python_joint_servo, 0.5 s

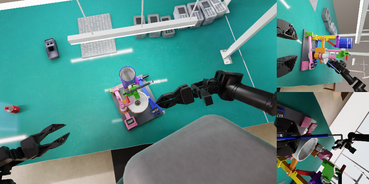R joints -39 -53 81 -72 -12 -64 30, 295 -73 122, -9 97 -21, 82 19 54, 7. L joints 36 78 -21 -77 68 -58 -63, 261 359 152, 35 -91 -23, -93 -36 0, 36. Camera 168 51 861, 27 -6 -96, -21 -98 0
right.servo_j([-0.678, -0.919, 1.406, -1.251, -0.217, -1.110, 0.520])
right.gripper.move(0.007)
left.servo_j([0.627, 1.361, -0.364, -1.339, 1.185, -1.011, -1.104])
left.gripper.move(0.036)

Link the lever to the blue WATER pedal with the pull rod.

right.servo_j([-0.796, -0.931, 1.513, -1.345, -0.569, -0.898, 0.802])
right.gripper.move(0.000)
left.gripper.move(0.037)
